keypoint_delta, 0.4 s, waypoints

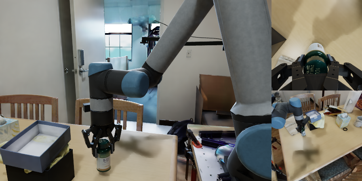R -110 349 583, 0 100 -1, 88 0 47, 47. Camera 443, 0 22 97, 100 -1 0

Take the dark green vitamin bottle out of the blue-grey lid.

R501516500536500517465500480
